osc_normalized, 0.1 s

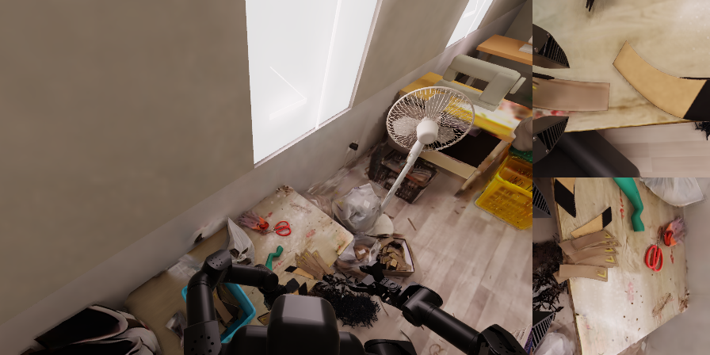R 410 -295 234, 57 47 -67, 64 -77 0, 88. L 284 51 45, 0 -1 -100, -77 -63 0, 51. Camera -62 69 1410, 66 4 -75, 6 -100 0

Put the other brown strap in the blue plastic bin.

[0.000, 0.000, 0.000, 0.000, 0.000, 0.000, -0.86, -0.001, 0.002, -0.008, 0.002, -0.003, -0.005, -0.09]
